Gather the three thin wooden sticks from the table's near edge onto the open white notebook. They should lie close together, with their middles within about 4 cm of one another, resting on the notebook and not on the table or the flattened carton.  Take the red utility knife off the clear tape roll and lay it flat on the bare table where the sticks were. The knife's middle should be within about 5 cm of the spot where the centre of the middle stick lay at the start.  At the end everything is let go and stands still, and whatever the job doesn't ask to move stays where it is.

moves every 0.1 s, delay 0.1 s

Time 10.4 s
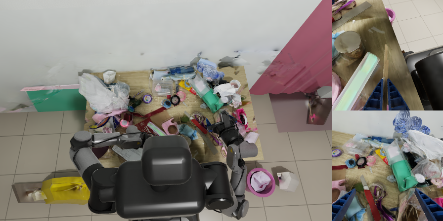C569 R564775346477557579595495532101e573764233 L497820306569572487480501402006e395739297

L477501501499503501495
L470500500500506500495
L462502503500505500495
L477501501
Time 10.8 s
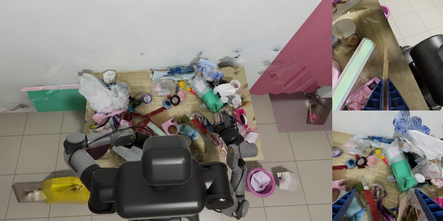C569 R564775346477557579595495532101e573764233 L486821306567572482473501404006e389736294

L477501501499502501495
L470500500500505500495
L462502502500505500495
L478501501
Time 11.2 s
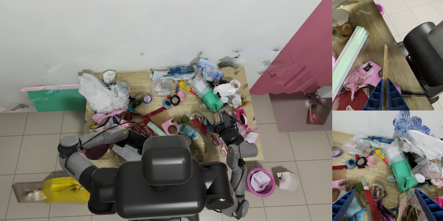C569 R564775346477557579595495532101e573764233 L474821306566572478467501406006e385734290

L478502501499502501495
L470503500500504500495
L462505502500504500495
L463506501499504500495
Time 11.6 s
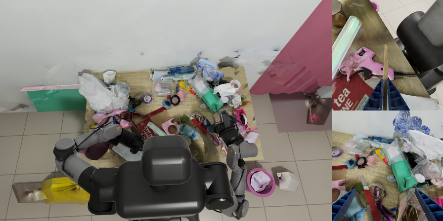C569 R564775346477557579595495532101e573764233 L463821307564572474462501408006e381732287

L464507501500503500495
L468508501500502501495
L478506500
L483505500500501500495
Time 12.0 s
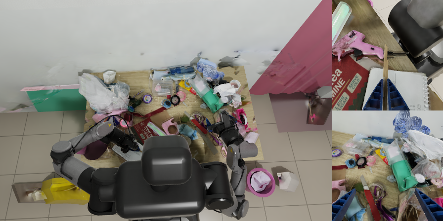C569 R564775346477557579595495532101e573764233 L450824308563572471457501410006e379732284

L483505499500502500495
L483506499
L487504500
L490503499499501500495
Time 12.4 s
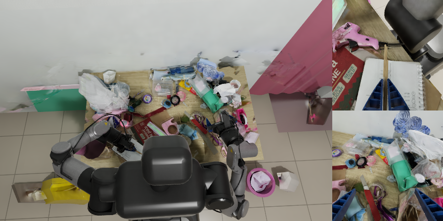C569 R564775346477557579595495532101e573764233 L444825308562572470455501410006e379732283

L492503499
L494502500
L495502500
L494502500
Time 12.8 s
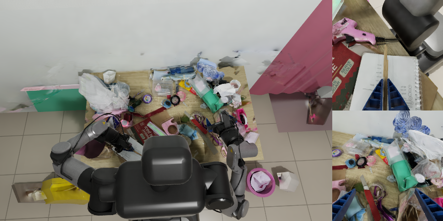C569 R564775346477557579595495532101e573764233 L440826308562572469455500411006e379733283

L494502500
L496502499
L499501499
L500501499
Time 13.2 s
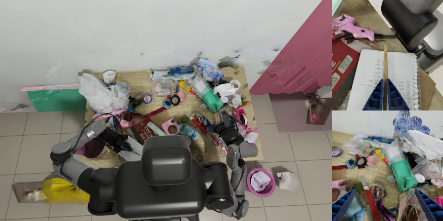C569 R564775346477557579595495532101e573764233 L438827308562572469455500411006e379733283

hold
hold
R499506502499499500500e500501504
R496522507495497499500e500505513
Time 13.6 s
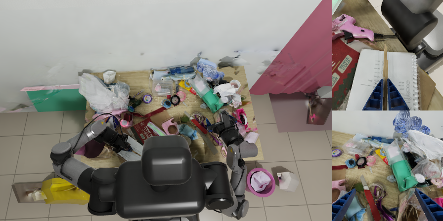C569 R564775346476557579595495532101e573765234 L438827308562572469455500411006e379733283

R489544512489493498500e500508527
R479560515485488496500e499510538
R472568514483484494500e498510545
R467569510481481492500e496508549
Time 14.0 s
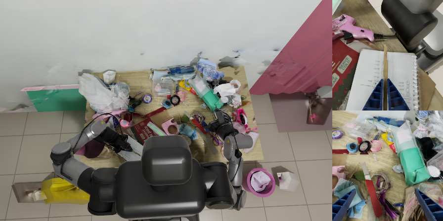C569 R560795350471571565590496544101e572767244 L438827308562572469455500411006e379733283

R469565504481480490500e495504549
R474553500483481489500e495501543
R482540497487484490500e496499534
R490522498492490494500e497499522
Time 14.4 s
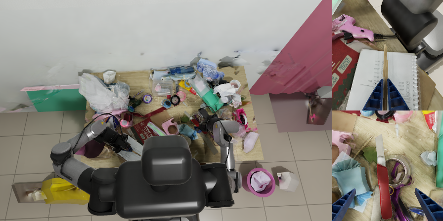C569 R549820351469588536575499566101e571769261 L438827308562572469455500411006e379733283

R497509499497496498500e499499510
R500501501
hold
hold
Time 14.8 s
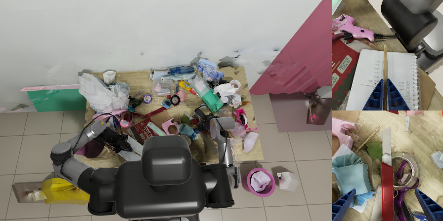C569 R547824351470591530571500571101e570769265 L438827308562572469455500411006e379733283

hold
R500502501500500500460
R499504501500500500460
R498508503500500500460e512494503
R497511504500500500478e516492505
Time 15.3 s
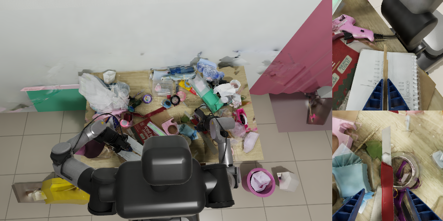C569 R547825351470590530571500571064e571769266 L438827308562572469455500411006e379733283

R500513503499499499491
R498513504
R498513505
R497514503e507496504
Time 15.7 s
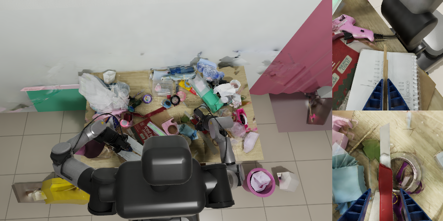C569 R547830353470591529570500571049e574767267 L438827308562572469455500411006e379733283

R498513501e510494503 L500503500500501500495
R501513500 L500506501500502500495
R500509500 L499511501
R499505500 L499514502501502500495
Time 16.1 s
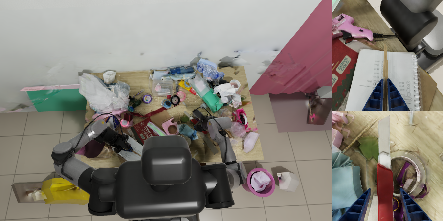C569 R546835353470591529570500571049e576766268 L438829308562572468454500411006e380735283

R499503501 L499512501
R499502500500500500460 L499511499499502500495
R499501501500500500460e507496502 L499511499
R499500501500500500464e508495502 L500508500
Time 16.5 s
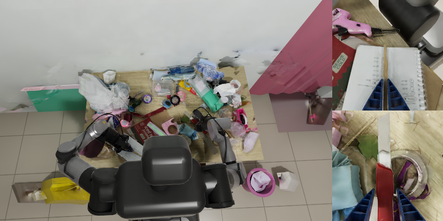C569 R546836353470591529571500571031e576766268 L438834308561572467451501413006e383738285

R501500500500500499475 L499504501
R500499500500500500475 L499502500500500501515
R500499500500500500475 L499501500500500501515
R500495500 L500498500501501500512
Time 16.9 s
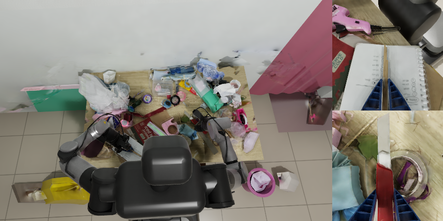C569 R546836353470591529570500571026e577765269 L438835308561572466451500413014e384740285

R501491500 L499497500
R502487500 L498493501
R502486500e513492501 L496490502
R501485500e515490501 L496488503
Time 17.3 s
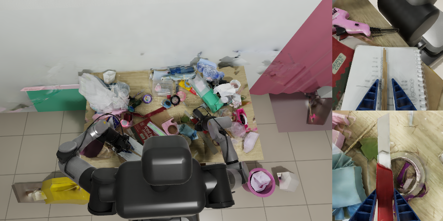C569 R546832353470591529571501571026e579764269 L438833308561572466451501413020e383738285

R502486499 L497488504
R500487499 L497487504
R501489500 L495486505
R501490500 L495485505
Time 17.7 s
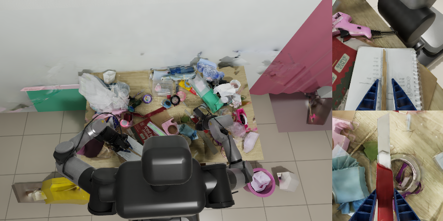C569 R546827353470591529570500571026e583761269 L437829309561572466451501413020e381735284

R501490500e513490502 L495485505
R501490500e515488503 L495485505
R502491500 L494485505
R500494500 L496490504
